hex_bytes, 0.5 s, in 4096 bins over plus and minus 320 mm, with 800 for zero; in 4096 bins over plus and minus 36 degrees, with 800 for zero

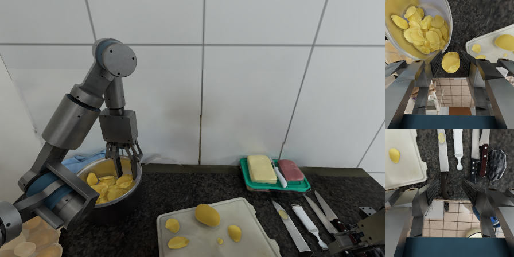R 388 501 253, 0 97 26, 100 -1 2, 52. L -205 412 430, -6 100 1, 99 6 -9, 39. Base. Camera 641, 0 50 87, 100 0 0

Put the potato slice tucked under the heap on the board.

8008008008008008006C17C489090C8537FB7B4BC7800800800
